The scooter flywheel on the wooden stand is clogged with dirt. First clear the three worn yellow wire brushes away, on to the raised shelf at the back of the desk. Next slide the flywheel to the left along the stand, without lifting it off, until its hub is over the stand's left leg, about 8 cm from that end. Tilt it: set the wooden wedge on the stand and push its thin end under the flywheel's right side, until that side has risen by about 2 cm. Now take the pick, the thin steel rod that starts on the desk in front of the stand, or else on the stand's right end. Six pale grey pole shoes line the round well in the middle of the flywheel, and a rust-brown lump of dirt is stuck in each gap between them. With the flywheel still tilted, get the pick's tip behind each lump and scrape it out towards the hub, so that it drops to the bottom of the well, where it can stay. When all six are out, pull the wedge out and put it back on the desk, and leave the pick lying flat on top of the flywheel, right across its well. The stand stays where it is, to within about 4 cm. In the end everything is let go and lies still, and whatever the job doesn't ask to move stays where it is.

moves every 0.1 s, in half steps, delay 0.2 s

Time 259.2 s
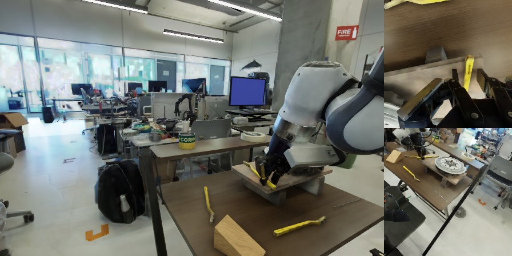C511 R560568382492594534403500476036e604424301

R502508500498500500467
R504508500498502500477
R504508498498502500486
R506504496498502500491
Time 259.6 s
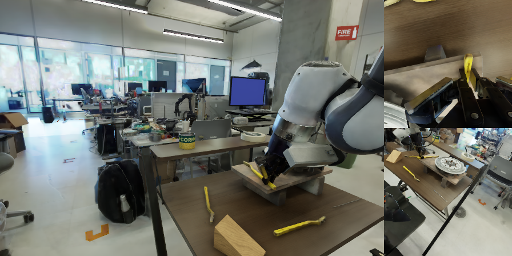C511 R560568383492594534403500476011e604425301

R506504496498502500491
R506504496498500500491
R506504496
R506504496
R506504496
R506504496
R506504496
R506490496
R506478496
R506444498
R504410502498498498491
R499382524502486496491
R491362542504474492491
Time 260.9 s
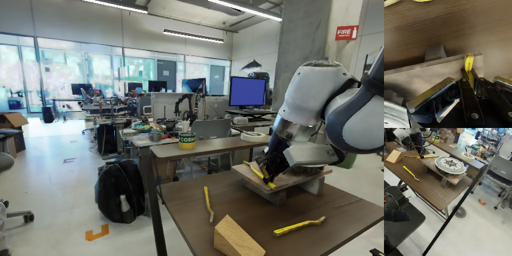C511 R560567383491594534403500476009e606424301

R484376581508456488491
R477400609510442484491
R470430639513430480491
R463452657515424478491
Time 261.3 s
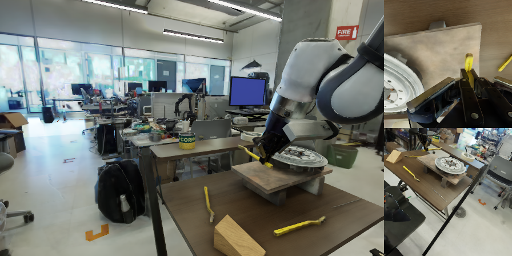C511 R558555390490593535406502467009e612419300

R453470669517420477491
R447480676519418477491
R445488676521420477491
R445490674521422479491
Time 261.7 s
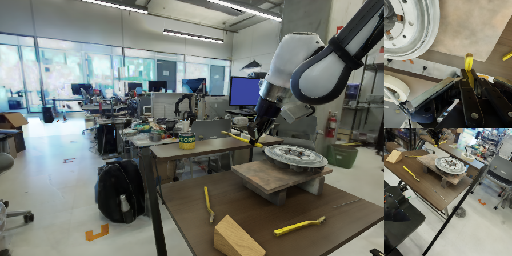C511 R555545413485591538427516434009e619425310

R449504650519434481491
R454514627516446486491
R465526589512464490491
R470532559508476494491
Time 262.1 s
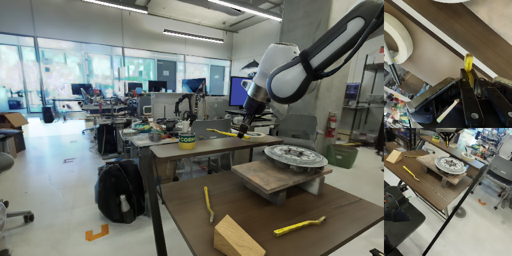C511 R550545433480590540454528415009e622440320

R477524535506486496491
R481512521504490496491
R482496513502494496491
R480484509502494498491
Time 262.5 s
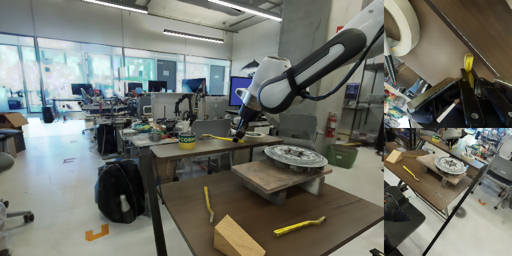C511 R548553443478589541467533411009e621456325

R480478505502494496491
R482476501502494496491
R482478499500494496491
R484478498500494496491
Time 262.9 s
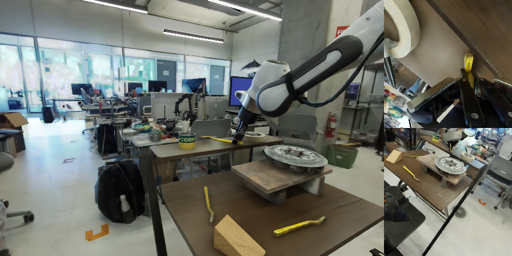C511 R547555445477588542467533412009e620459325

R486480498
R492486498
R498494498
R502498498
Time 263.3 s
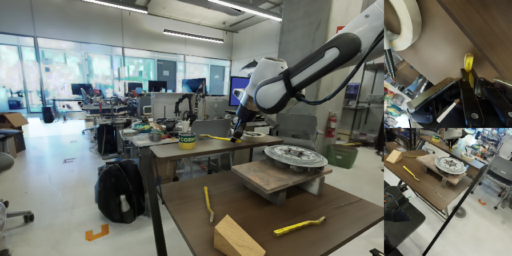C511 R546553445478588541469534411009e620459325

R504500498
R504500498
R504498498
R504498498
R504498498
R504498498
R504498498
R504498498
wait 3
R502500496
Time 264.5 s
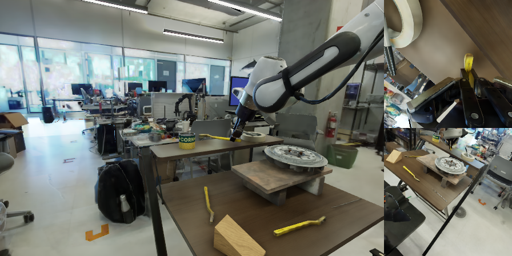C511 R545552445478588541470534411009e619459325

R500502496
R500502496
hold
hold
hold
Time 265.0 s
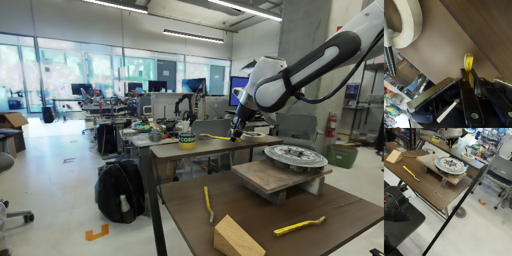C511 R545552445478589541470534411009e620459325

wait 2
R500508500
R500514500
R500514502500500500514
R500510502502500500514
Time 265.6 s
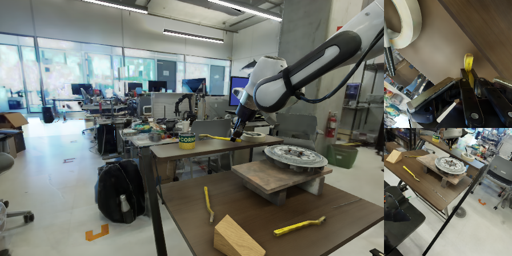C511 R545552444478589541471534411009e620458325

R498508504502502502514
R498506504502502502505
R496504506
R496504506
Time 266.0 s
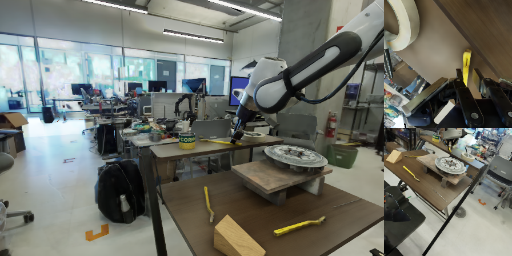C511 R546553444478589540471533410023e620458325

R496504506
R494504506
R494504504
R494504504
R494504502
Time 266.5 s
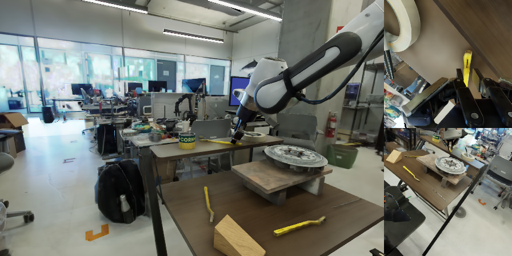C511 R546553444478589541470534411023e620458325

R496490502
R496474502
R502452490500496498500
R509432478498494498500
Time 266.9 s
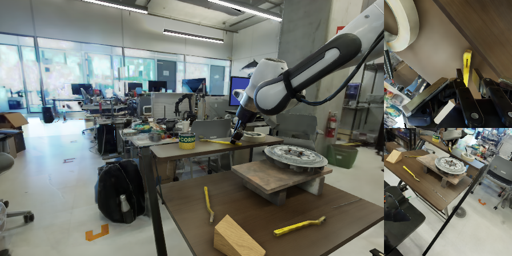C511 R545553444478588541470534411023e620458325

R524432441494486496500
R539442405490478496500
R558472360486468496500
R573498328482460495500
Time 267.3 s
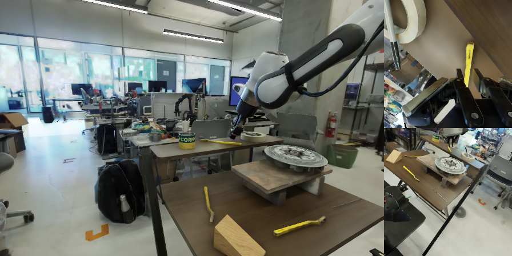C511 R545547443477588542471535411023e621453324

R580516305482456495513
R582522295482454495513
R580520291484452494510
R576516294486452496500
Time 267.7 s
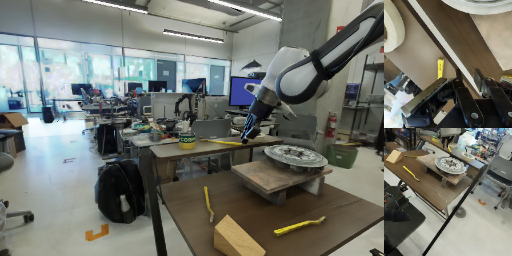C511 R554549425472591532486529405030e632439322

R574512298488452498500
R572512302488452500500
R572512308490452500500
R570512314492452502500
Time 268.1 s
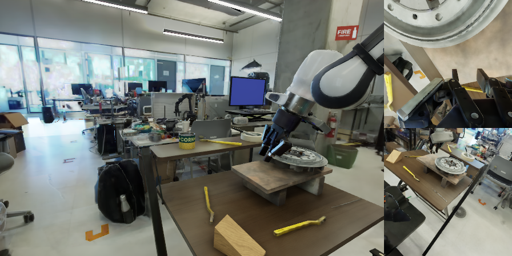C511 R564556398468593517506520402036e645429318

R563524336494456502500
R554538358496460502500
R537552399500468502500
R520562431502474504500
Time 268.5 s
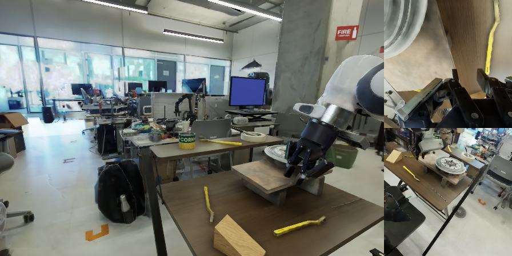C511 R575564372465594504524513404036e657426314

R505558468504482504500
R494552490506486504500
R486532504506488504500
R482512513506490502500
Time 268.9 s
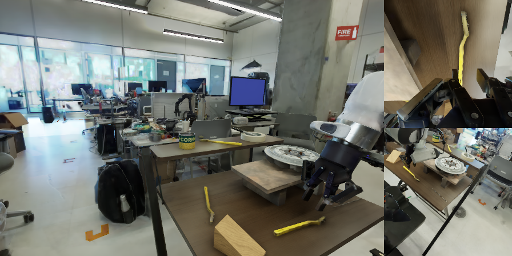C511 R580572360464593499532511406036e660428315

R483498521508490502500
R485492522508490500500
R487492520508490500500
R489492520506492500500
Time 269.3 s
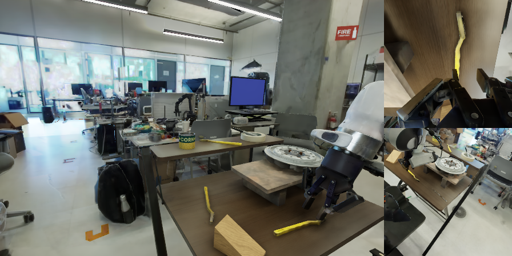C511 R580577358463593498533511406036e660431317

R490494516506494500500
R494496510
R498500504
hold
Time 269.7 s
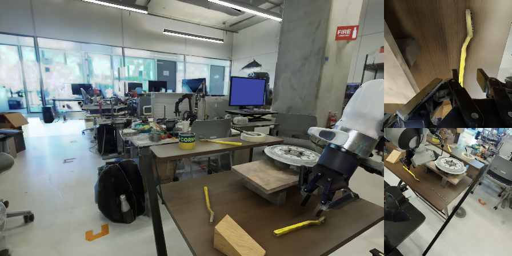C511 R579576361463593499536513408036e659431318

hold
hold
hold
hold
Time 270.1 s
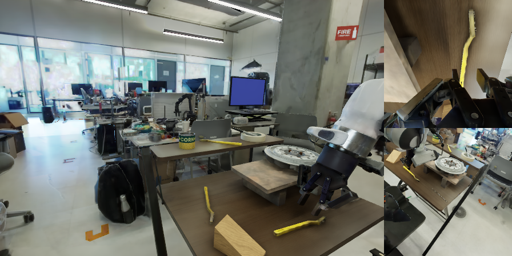C511 R578576361464593500537514408036e658431318

hold
R500506500
R502512502
R502524506
R502536510
R498546510
R496552508
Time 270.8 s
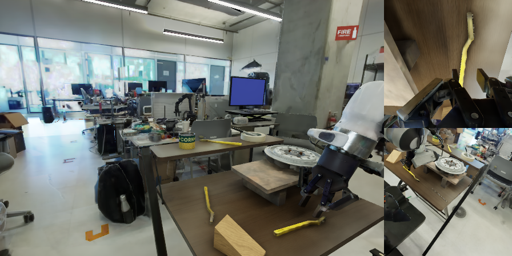C511 R579577361464593500536514408036e658431318

R494550506
R492544506
R492534506
R494526506
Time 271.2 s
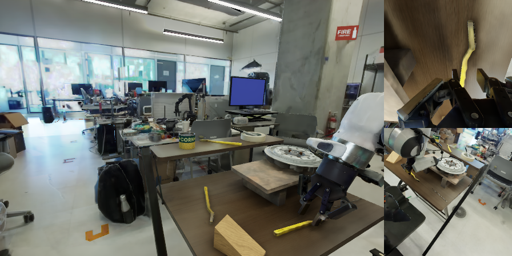C511 R580584362464593499536513408036e657436321

R494518506
R496514506
R498512504500500502464
R498512502500500502464
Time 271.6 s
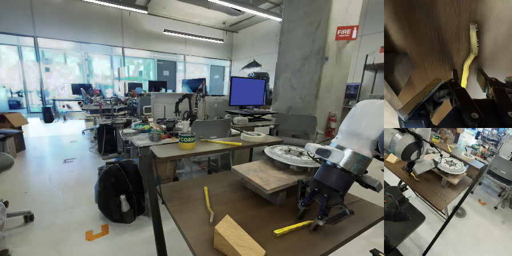C511 R579588362464593500536514408036e656439323

R498514502498500502468
R500508498498500502477e506510504
R498506498498500502486
R500506498498500500492
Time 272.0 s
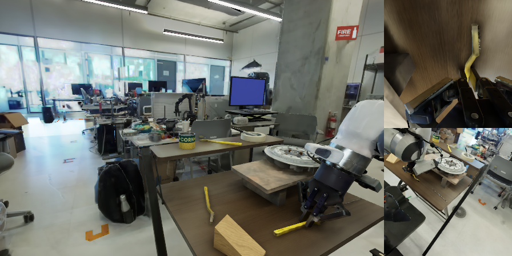C511 R579588362464593500536514408011e656440323

R500506498498500500492
R500506498498500500492
R500506498
R500506498
R500506498
R500506498
R500506498
R500506496
R500506496
R500506496
R500506496
R500506496
R500506496
R500506496
R500492496
R500478496
R500442496
R500404496
R504356496
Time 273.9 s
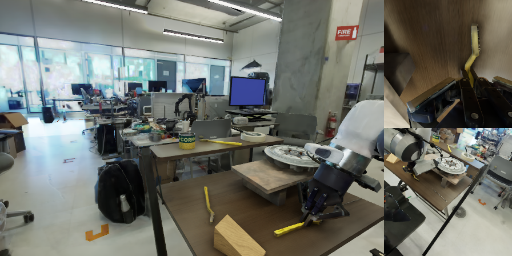C511 R579588363463593500537514408008e656439322

R514322490
R520318499500504494493
R522330507502506492493
R513366538506514490493
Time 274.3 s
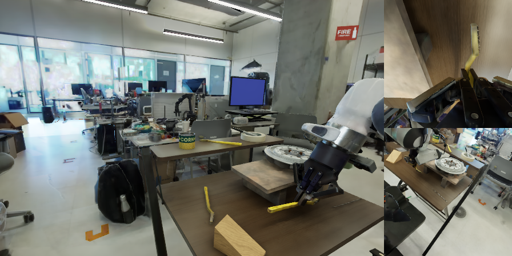C511 R575571366460592500535516408008e661432318

R500398566508520490493
R485428600510530490493
R470444631512536490493
R461456655514540490493
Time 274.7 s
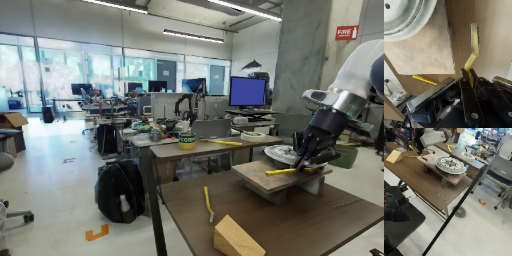C511 R575552375461592507530520406008e662421310

R455458667516542490493
R453458671518542493493
R451460676518542495493
R451466678518542499493
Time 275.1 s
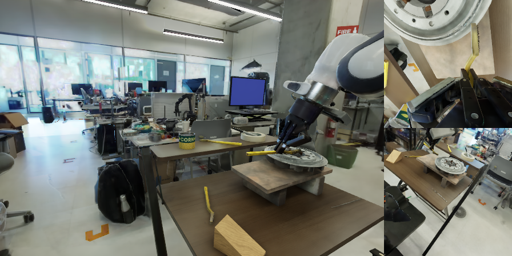C511 R569546396467592521514526404008e650422312

R453472679516542502493
R453478681518540501493
R454480683518540501493
R455494673518538501493
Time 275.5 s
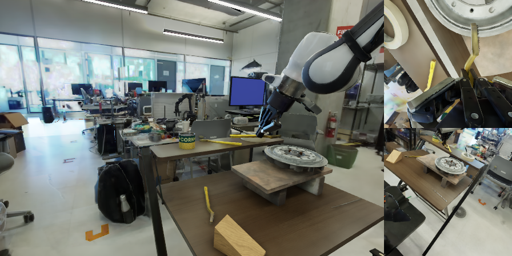C511 R563540418471589534498535406007e638426315

R457508663516536502493
R466534633514530502493
R475554609512524502493
R488564574508518502493
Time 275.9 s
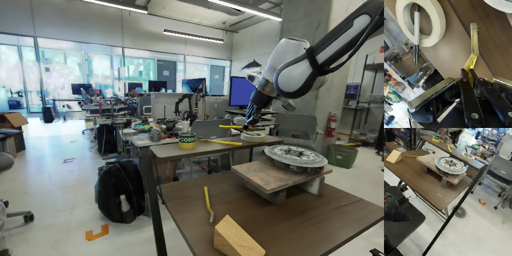C511 R555538443478585547480543412007e626441321

R498566550504514502493
R503548534502512500493
R507530526502510500493
R509512520502508500493
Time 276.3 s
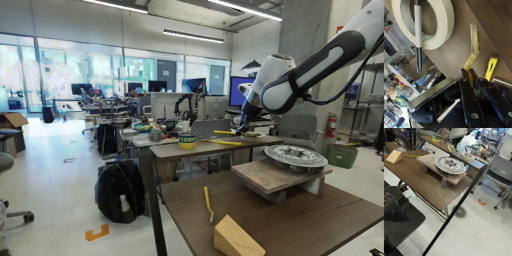C511 R552548452479584551475546415007e620456324

R508502516502508500493
R510496512500508500493
R510494510500508500493
R510496510500508500493
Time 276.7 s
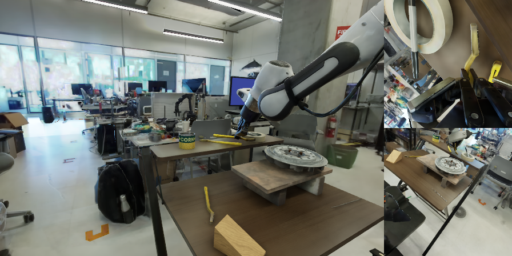C511 R552551453480583552474547415007e619461325

R510496508500508500493
R510498506500506498493
R508500504
R504500500
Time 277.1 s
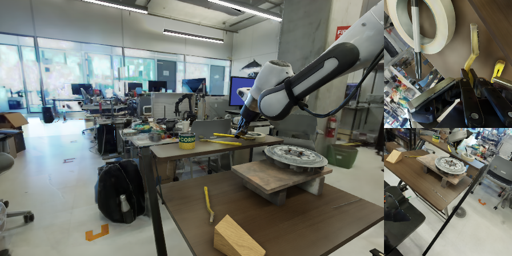C511 R552551454480583553473547416007e619461325

hold
hold
hold
hold
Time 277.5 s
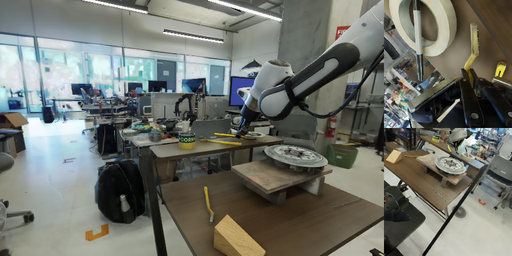C511 R553551454482583553472547416007e619462325

hold
R500504500
R500508500
R500508500500500500516
R500506500500500500516
R500504502500500500515
R498502502500500502506
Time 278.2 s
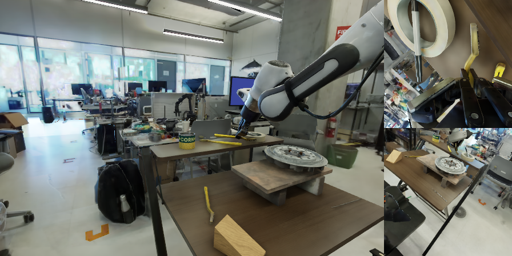C511 R553551454482583553472547416012e619462325

hold
hold
hold
hold
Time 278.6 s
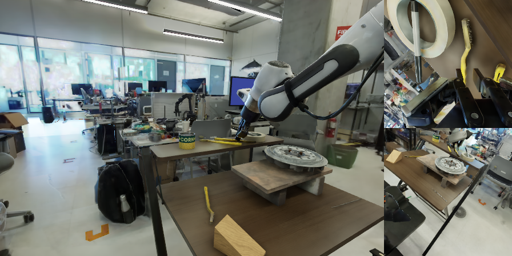C511 R553552454482583553472547416023e619462325

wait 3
R498484498
R498470498
R492452486498504502500
R487436472496510504500
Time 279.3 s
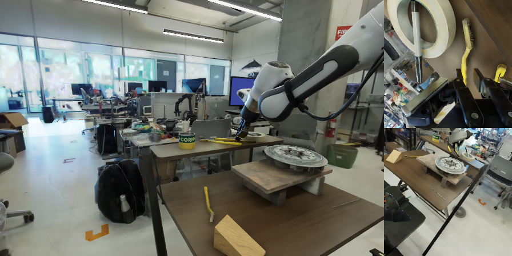C511 R553551455482583553472547417023e618462325

R474444437492524510500
R465460403488536514500
R456496365483550519500
R453524341483560523500
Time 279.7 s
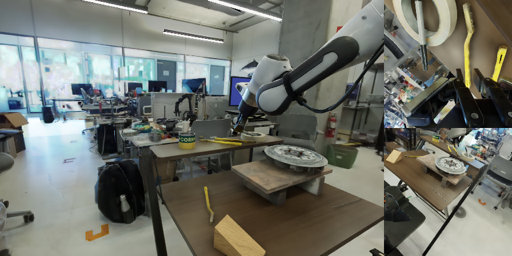C511 R549545453481582554464545419023e616458323

R455544327483566525512
R459550323483570527512
R463548325483572529509
R465544329485574530500
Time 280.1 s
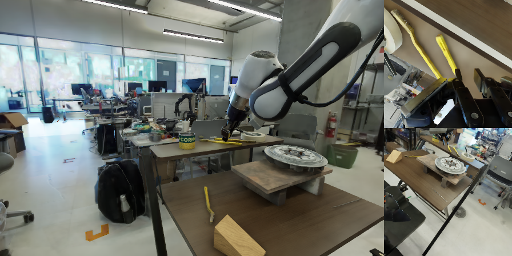C511 R537548437486584553441536428026e607449317

R465542333487576530500
R465542335489576530500
R465548341489574528500
R465552349491570528500
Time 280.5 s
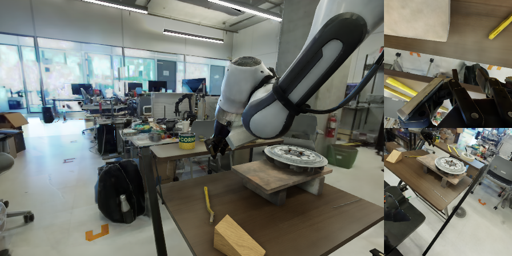C511 R524560410493586550412519456036e591445302

R478558377493560522500
R489566404493550518500
R506560444494536510500
R519552473496524504500
